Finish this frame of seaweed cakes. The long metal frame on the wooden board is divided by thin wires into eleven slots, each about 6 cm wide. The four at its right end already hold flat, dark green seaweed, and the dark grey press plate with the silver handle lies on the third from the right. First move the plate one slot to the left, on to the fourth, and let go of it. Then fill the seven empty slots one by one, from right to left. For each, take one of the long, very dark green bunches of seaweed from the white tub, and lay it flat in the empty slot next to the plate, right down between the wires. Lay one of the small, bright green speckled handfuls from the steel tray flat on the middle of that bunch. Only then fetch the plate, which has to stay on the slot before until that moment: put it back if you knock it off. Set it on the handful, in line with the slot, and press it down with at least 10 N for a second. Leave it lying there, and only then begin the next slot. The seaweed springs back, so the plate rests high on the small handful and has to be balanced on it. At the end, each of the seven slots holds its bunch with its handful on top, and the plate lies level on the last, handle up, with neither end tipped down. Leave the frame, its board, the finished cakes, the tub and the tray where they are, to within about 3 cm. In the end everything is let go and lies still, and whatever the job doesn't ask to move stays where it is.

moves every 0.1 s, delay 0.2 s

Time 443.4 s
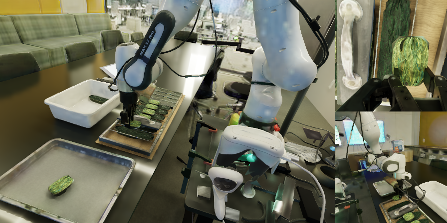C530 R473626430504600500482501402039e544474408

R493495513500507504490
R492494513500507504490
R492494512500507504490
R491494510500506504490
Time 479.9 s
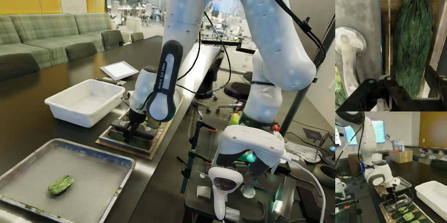C530 R474638420475597507472500404048e537481407

R495458483500496498500
R491459475500492497500
R486471467501486496500
R482484463502481496500
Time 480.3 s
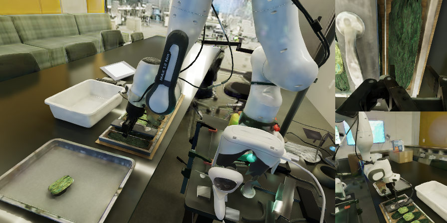C530 R472629418475597508474501403048e544475403

R477497464503478495500
R472505466504476495500
R468509467504475495500
R465513468504474495500
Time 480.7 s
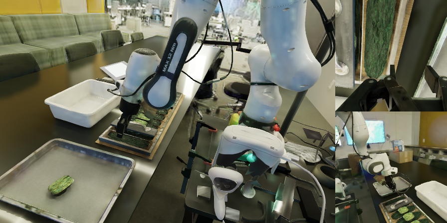C530 R468622407477597505487502401048e549470398

R464516466504474495500
R463518464504474495500
R463519462504474495500
R463519461504474495500
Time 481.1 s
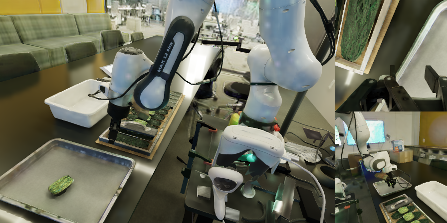C530 R461621395481598503514506401048e547473395

R463519461504474495500
R463519461504474495500
R462519461503474495500
R462519460503474495500
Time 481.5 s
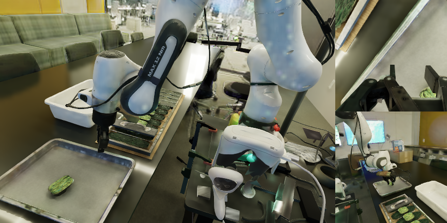C530 R453623384484599503537508408048e542477392

R462520460503474494500
R463520460503474494500
R470519471502481496500
R472519473501482496500
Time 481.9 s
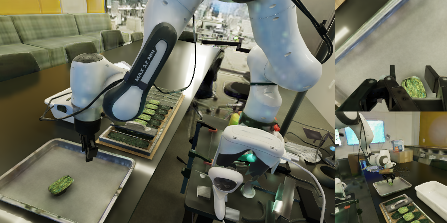C530 R445624372488599503559510420048e538483389

R475519475501483496500
R476518474501483496500
R480517480500487497500
R482517482500489498500
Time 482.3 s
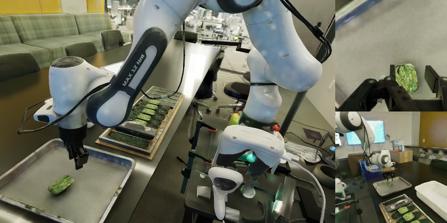C530 R439625365491600504571509431048e534489387

R484516484500489498500
R485515484500490497500
R487515484500491497500
R487515485500491498500
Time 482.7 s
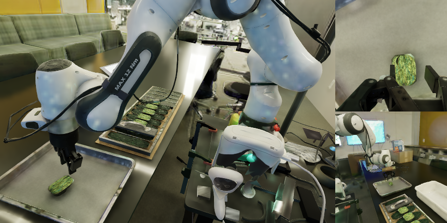C530 R435626361492600505578509438048e532493386

R488515486500491498500
R489515487500492498500
R490515487499492498500
R491514489499494498500
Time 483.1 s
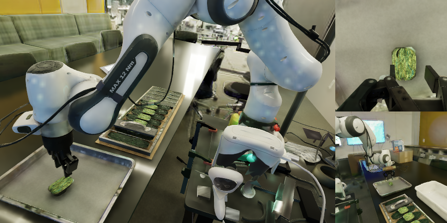C530 R433627358493600505581509442048e530496385

R493514491499495498500
R495513493499496498500
R496513494499496498500
R496513495499497498500
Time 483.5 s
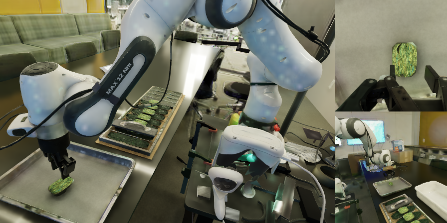C530 R431627356493600505583509445048e529497385

R497513495499497498500
R497512495499498499500
R497509497
R498504498
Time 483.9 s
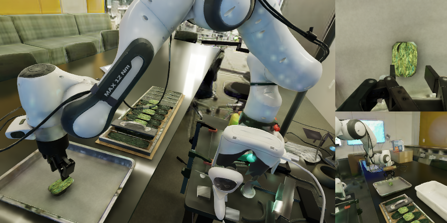C530 R431629356494600506584508447048e529499385

hold
R500498500
R501497501
R502498500
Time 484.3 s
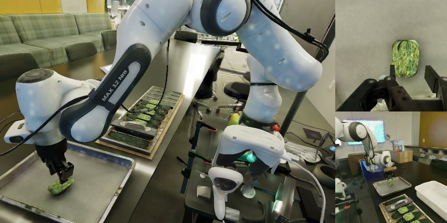C530 R430631355494600505585508448048e528501384

R502498500
R503498500
R503498500
R502498500
R502498500
R502498500
R502498500
R502498500
R502499500
R503499500
R503500500
R502500500
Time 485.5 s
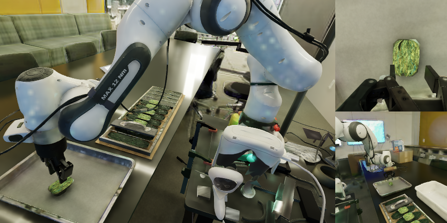C530 R430631355494600505585508447048e528501385

hold
hold
hold
hold
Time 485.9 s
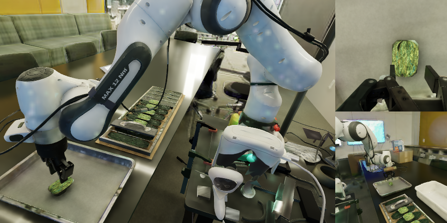C530 R430630355494600505585507447048e528501385

hold
R499506500499500498517
R499513501499500497517
R498521501499499496513
R495526501499499497505
R492529501498499497500
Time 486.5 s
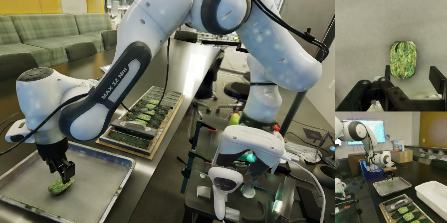C530 R431631355496600504584506447060e528501385

R490524500
R489522499
R489519499
R489518498
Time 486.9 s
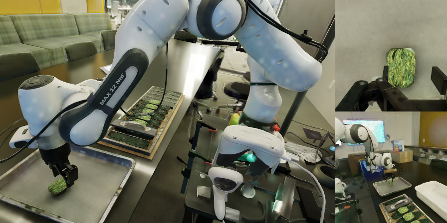C530 R433636356499600504585503447065e526504385

R489518498
R489518498
R489518498
R490517499
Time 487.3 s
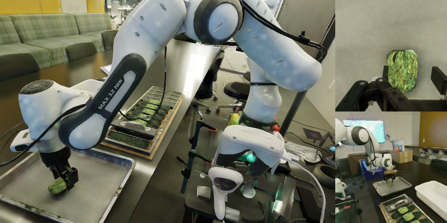C530 R433639356500600504585502447065e525507385

R489514499
R489512498
R489510498
R489509498
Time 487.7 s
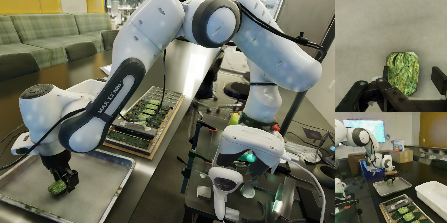C530 R433642356500600504585502447065e525509385

R490508499
R490508499
R491508499
R493506499
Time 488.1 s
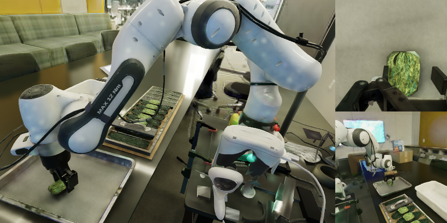C530 R432642356500600504585502447065e524509385

R495504499
R497501499
hold
R501498500
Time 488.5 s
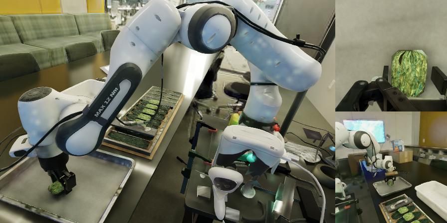C530 R430645356500600503585502447065e523512385

R501498500
R502498501
R502498501
R502498501
R502498501
R502498501
R502498501
R502498501
R502498501
R502498501
R502498501
R502499501
R502499501
R502500501
hold
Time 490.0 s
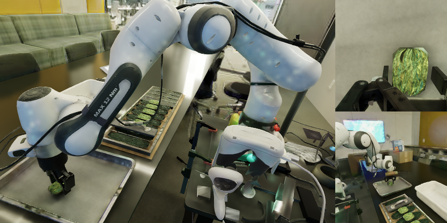C530 R430644355499600502585502447065e523513385

hold
R500500501501500500460
R500499501501500501460
R499499501501500501460
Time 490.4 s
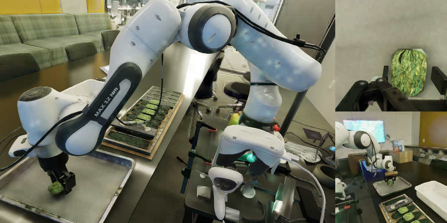C530 R430644355500600503585502447065e523512385

R499499500501500501460
R500500500501500500460
R499500501501500500462
R499493501501501501462
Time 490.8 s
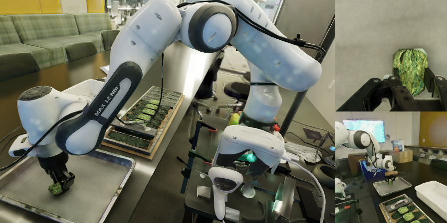C530 R430644355499600503585502448039e523512385

R499486501501501500462
R499473501
R500461501
R505452505500503499490
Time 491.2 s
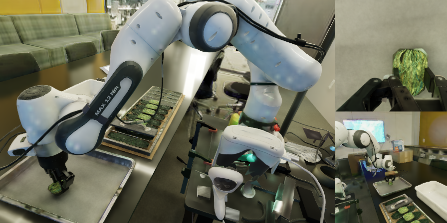C530 R430643355499600503585502448039e524511385

R510446509500505499490
R518456520500512499490
R525468529499517499490
R531483535498521498490
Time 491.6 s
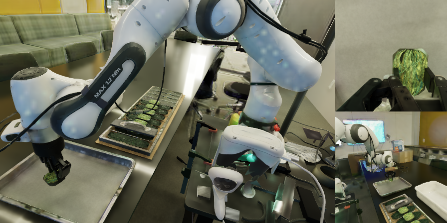C530 R429629356497600504584504446039e527503386

R532493536497523499490
R531498535497524500490
R529499534497524501490
R528498532496524501490
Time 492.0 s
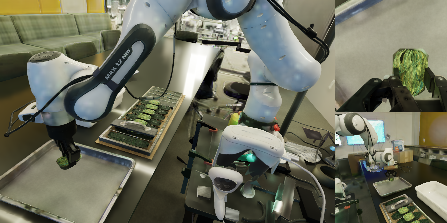C530 R436624367499600505573504432039e531492390

R528497531496525501490
R527496531496525501490
R526496531497525502490
R525495531497524502490
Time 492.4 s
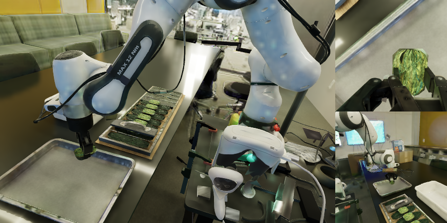C530 R444625379500600505556504417039e535486393

R524495531497524502490
R524495530496524502490
R523496530496525502490
R522496531497525502490
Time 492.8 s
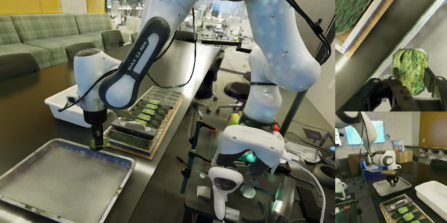C530 R452625391500600504536504407039e538481396

R521496531497524502490
R520496530497524502490
R520496530497524502490
R518495528497523502490
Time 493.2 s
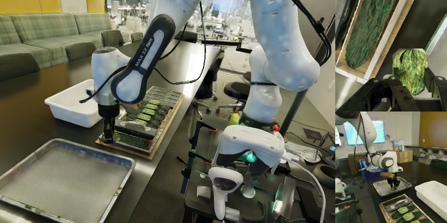C530 R460626402500600503513503401039e541477399

R515495525497521503490
R510495520498518503490
R504495511498512502490
R501495507498510502490
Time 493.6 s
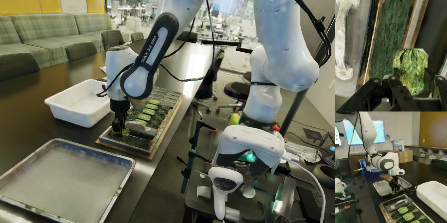C530 R467626412501600502494502400039e544475402

R499496505498510502490
R498496506498509502490
R498497507498509502490
R497496506498508503490
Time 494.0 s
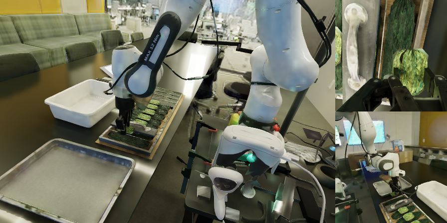C530 R471626417501600502483502401038e545473403

R496496506498508503490
R496496505498507502490
R495496504498507502490
R493496502499505502490
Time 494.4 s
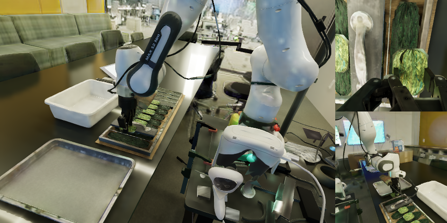C530 R473626419500600502477502403038e546473404

R492496500499504502490
R491496498499503502490
R490496498499503502490
R490496498499502502490
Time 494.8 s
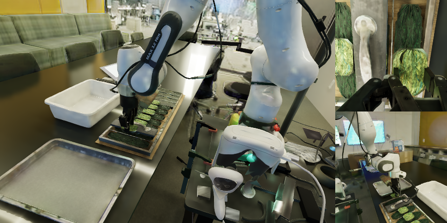C530 R474626421500600502474502403038e546472404

R490496498499502502490
R491497497499502502490
R492498498
R494500498
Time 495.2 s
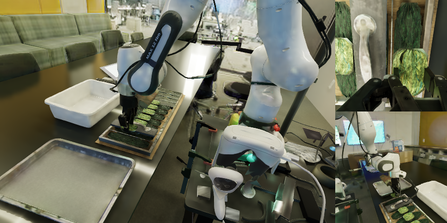C530 R473625421499600502473501404038e547472404

R496501498
R497502498
R499502499
R499503500
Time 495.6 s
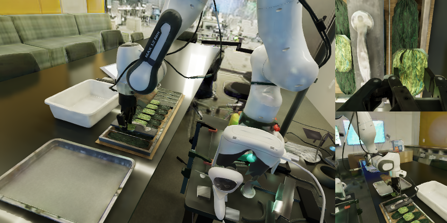C530 R472624420498600501472500404038e547472404

R500503501
R500503501
R500503501
R500502501
R499502501
hold
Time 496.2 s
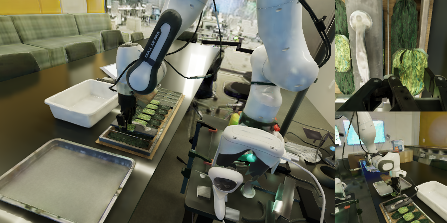C530 R472624420498600501472500404038e547472404

hold
hold
hold
hold
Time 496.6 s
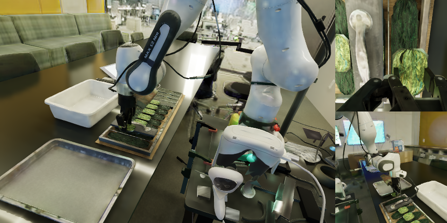C530 R471625420498600501472500404038e546472405

R502509500
R503516500
R503522501501500500490
R501518501
R499517501
R498514501502500501490
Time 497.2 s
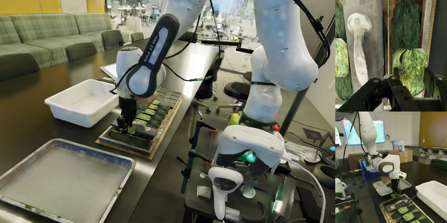C530 R472628420499600501472501404038e544474405

R498512501
R498511501
R498510501
R498510500
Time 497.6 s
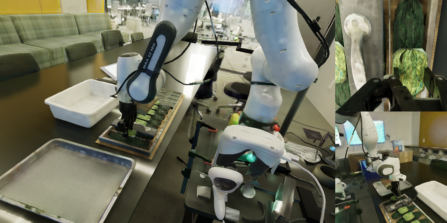C530 R473633420500600502472502404038e541477404

R499510500
R499508500
R498505500
R498502501
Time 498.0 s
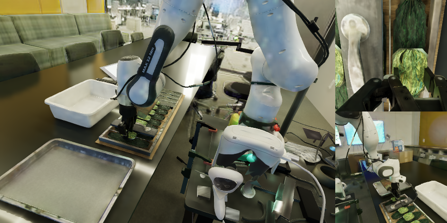C530 R473636420500600502472502404038e540479404

R498500501
R498500501
hold
hold
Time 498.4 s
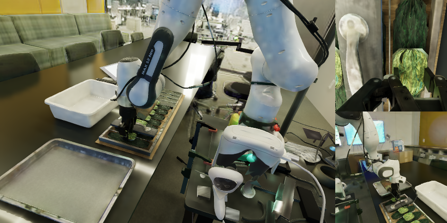C530 R473637420499600503472502404038e539479404

hold
hold
R501500500501501500514
R501499500501501500510
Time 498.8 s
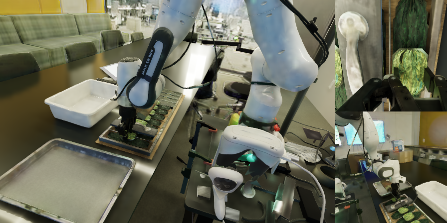C530 R472637421499600503472502404038e539480404

R501499499501500500510
hold
R501493499
R501488500
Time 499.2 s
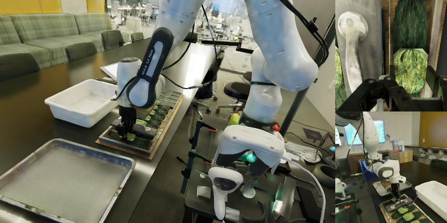C530 R472637421498600503471502404048e539480404

R502478501
R502469500
R505462502
R509459502
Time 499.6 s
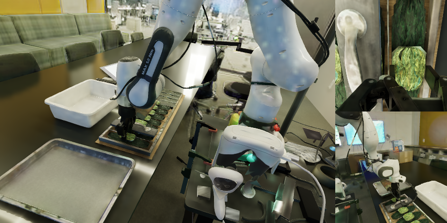C530 R471635420497600504471503404048e540479403

R514465511499500497500
R518472519498499497500
R520482527498499497500
R521488531498498497500
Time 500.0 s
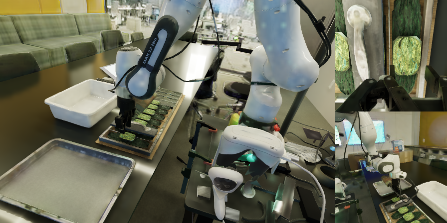C530 R470627422497600503470502405048e544474403

R520492533498497497500
R519493531498496497500
R515493520498496497500
R513498514497496497500
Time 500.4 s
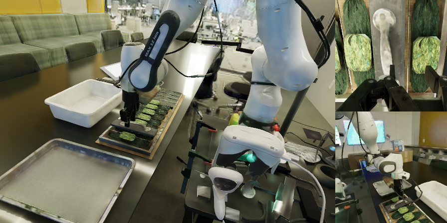C530 R474625431498600503468502405048e546472407

R511502509497496498500
R510505508497496498500
R508509505498497498500
R506511503498497499500
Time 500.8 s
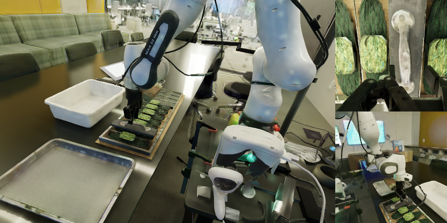C530 R476625437499600502469501405048e546472410

R504512500498497499500
R502511500498497500500
R500511501
R499511502
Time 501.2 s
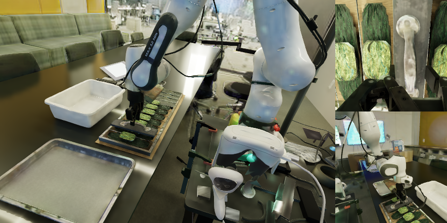C530 R478628437500600501470501405048e545473411

R498508502
R497505502
R497503502
R496501502
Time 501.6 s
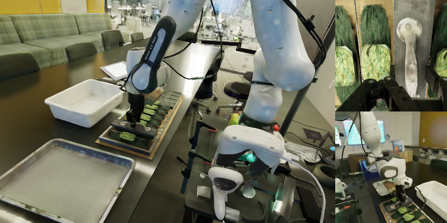C530 R479631437500600501470501405048e544475412

R497501502
R498501501
hold
hold
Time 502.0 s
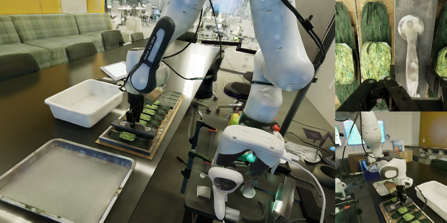C530 R478631438500600500471500404048e543475413

hold
hold
hold
R501499500500501500460
R501499500500501500460
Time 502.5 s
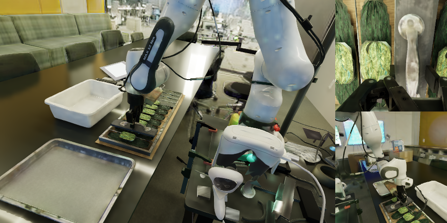C530 R478631438500600500472499404048e543476413

R501498500501500500460
R501498500501500500465
R501498500501500500474
R501498500501500500481
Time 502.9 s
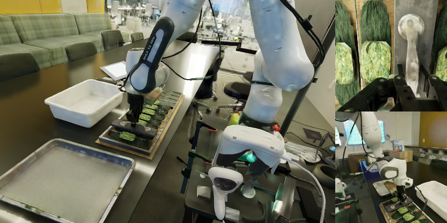C530 R478631438500600499472499404023e543476413

R501493500501500500481
R501488500501500500481
R500482498
R499476496
